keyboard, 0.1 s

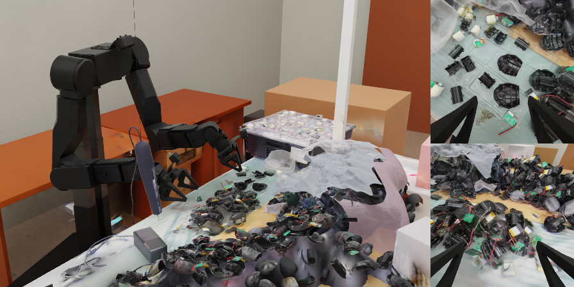R -86 719 1497, 88 35 -33, -34 -3 -94, 99. L 89 715 1722, 63 78 -5, -5 -2 -100, 71. Camera 804, 0 34 94, 100 0 0

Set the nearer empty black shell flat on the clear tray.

L> d1 f4 s3 j1
